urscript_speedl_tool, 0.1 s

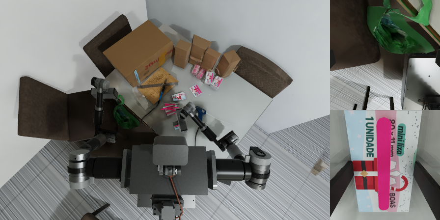R 111 1342 295, 0 100 0, -21 0 98, 48. L -392 1241 456, 2 100 -1, 100 -2 0, 82. Camera 1354, 0 96 29, 100 0 0

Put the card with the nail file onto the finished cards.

speedl(in_tool([-0.003, -0.007, -0.065, 0.00, 0.00, 0.00]), a=5) # right
rq_move(114) # right
speedl(in_tool([0.000, 0.000, 0.000, 0.00, 0.00, 0.00]), a=5) # left
rq_move(1) # left
